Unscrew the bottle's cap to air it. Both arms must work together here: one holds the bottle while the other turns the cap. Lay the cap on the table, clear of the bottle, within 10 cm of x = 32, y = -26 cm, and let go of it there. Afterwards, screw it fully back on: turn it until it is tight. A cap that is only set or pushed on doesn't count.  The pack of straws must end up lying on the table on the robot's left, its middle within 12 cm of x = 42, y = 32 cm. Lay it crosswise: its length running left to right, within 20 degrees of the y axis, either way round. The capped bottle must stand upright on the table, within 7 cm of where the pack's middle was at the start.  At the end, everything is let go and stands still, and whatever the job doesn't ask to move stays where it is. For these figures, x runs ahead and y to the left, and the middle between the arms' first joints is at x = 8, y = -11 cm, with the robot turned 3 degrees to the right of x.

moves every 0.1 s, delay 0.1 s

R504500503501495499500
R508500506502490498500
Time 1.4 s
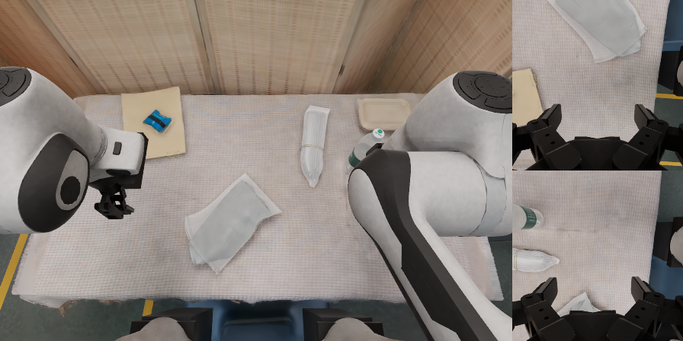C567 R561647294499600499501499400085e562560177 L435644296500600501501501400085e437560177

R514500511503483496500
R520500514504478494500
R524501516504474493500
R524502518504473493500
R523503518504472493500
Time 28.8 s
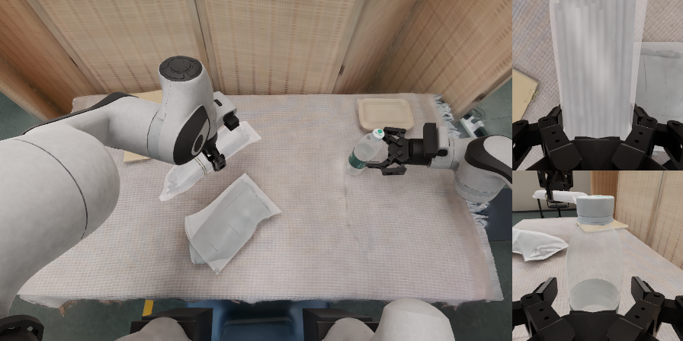C567 R580689342405526519520500598085e643633217 L464676328496600498565501424070e442554229

L467492483502506496490
L463492482502508496490
L470493485502505496490
L469492484502506496490
L467492484502506496490
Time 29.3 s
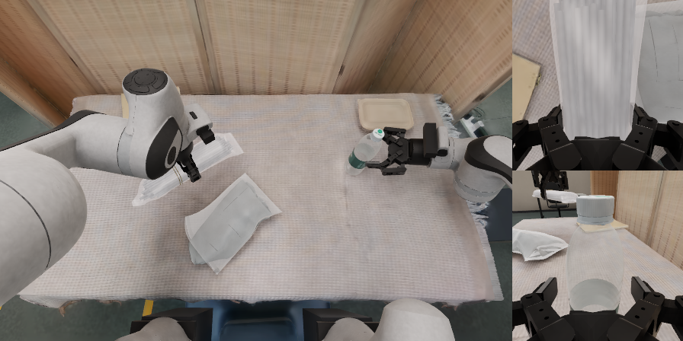C567 R580689342405526519520500598085e643633217 L451675322496600498556501417070e439552221

L463492482502508496490
L470493486502505496490
L468493485502506496490
L466493485502507496490
L462493483502508496490
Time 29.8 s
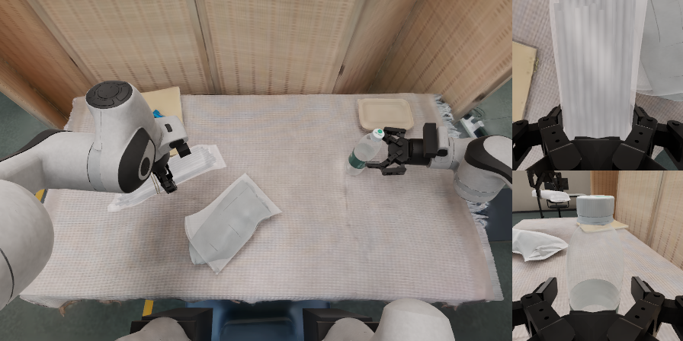C567 R580689342405525519520500598085e643633217 L439675315497600498546499411070e437552214

L469493487502506497490
L466493486503507497490
L464494485503508498490
L459495483503510499490
L467495487503507499490
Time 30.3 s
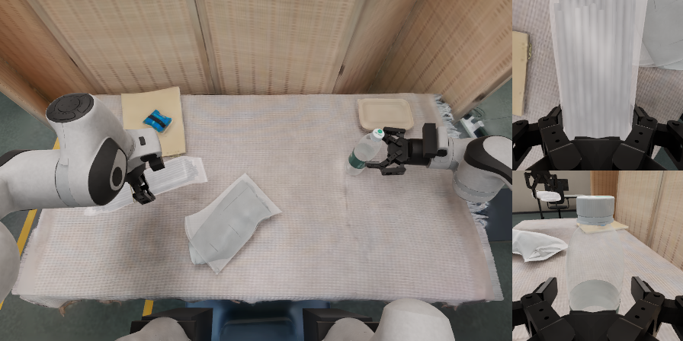C567 R580689342405525519520500598085e643633217 L426676308498600498535498406070e435552209

L466497486503508498490
L464499485503509498490
L459501483502511499490
L466500487503508499490
L466503487503506499490
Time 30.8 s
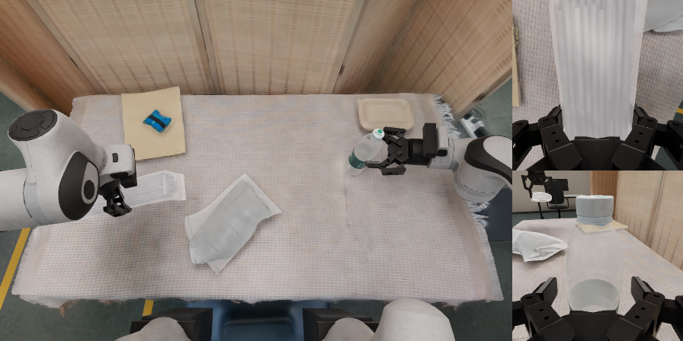C567 R580689343405525519520500598085e643633217 L412678302498600497522498403070e434552205

L466507487503505499490
L462511485503505499490
L469508489502503498490
L470515490502504498490
L470522492502505499490
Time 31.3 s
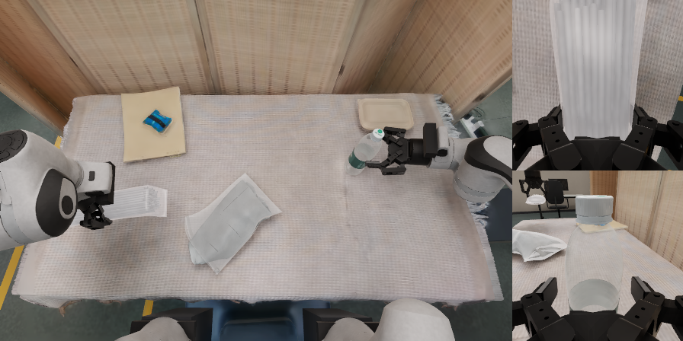C567 R580689343405525519520500598085e643633217 L402682296499600499515499401070e432552205

L467530492502507500490
L472528494500505500490
L474535495
L476540498499501500490
L475546499500501500490
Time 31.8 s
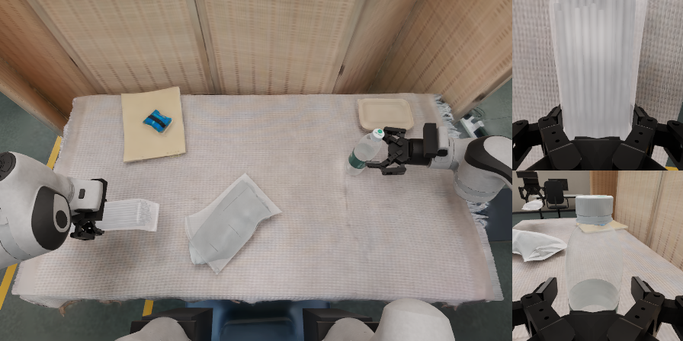C567 R580689343405525519520500598085e643633217 L395691292500600501506501400070e430552211

L479538500
L484541502
L489544505
L491539507
L491537507
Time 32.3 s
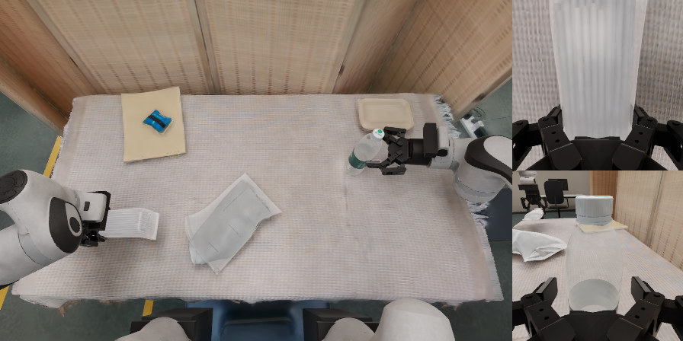C567 R580689343405525519520500598085e643633217 L392705290501600501504501400070e427554226

L491535507499497502490
L491530509499498502490
L491527511
L490525511
L488524510500497501490
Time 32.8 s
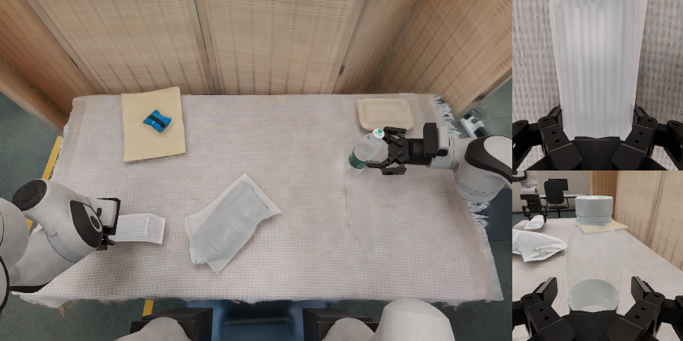C567 R580689343405525519520500598085e643633217 L393715289500600500503500400070e426557240

L486518509500497501490
L486513508500497501490
L487508508500496501490
L488504509501496501490
L489503509501496501515
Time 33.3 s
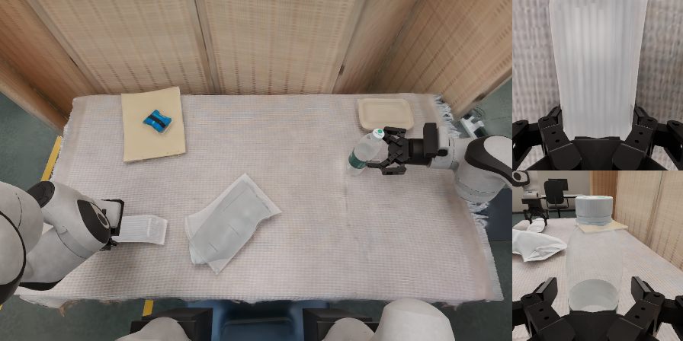C567 R580689343405525519520500598085e643633217 L392718289500600499503499400070e425560245

L489503509501497501515
L490504508501498501515
L492504505500498500511
L495504502
L499503500
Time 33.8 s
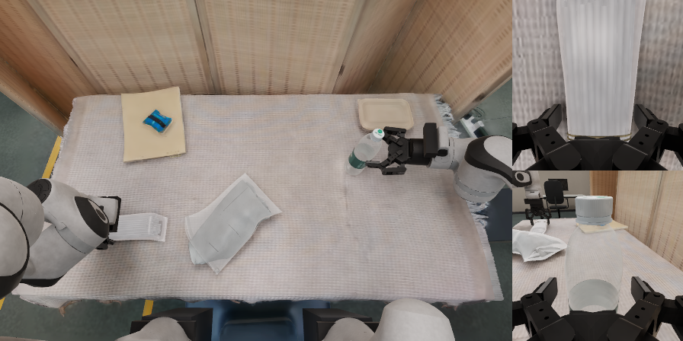C567 R580689343405525519520500598085e643633217 L389719292499600500507500400084e425560247

hold
L503499499
L502498499
L501497499
L501497499
